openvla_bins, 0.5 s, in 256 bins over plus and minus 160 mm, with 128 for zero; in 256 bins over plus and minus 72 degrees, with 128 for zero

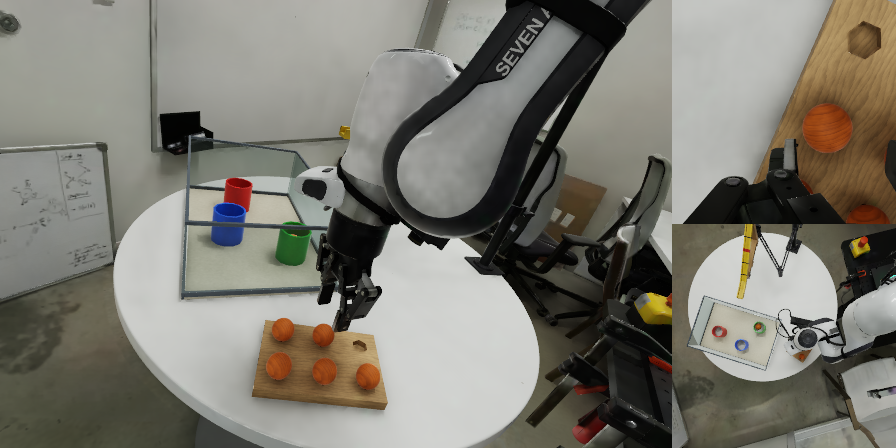R -6 127 472, -25 87 43, 42 50 -76, 52. Camera 397, 25 -86 -44

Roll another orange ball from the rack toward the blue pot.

128 128 128 128 128 128 152
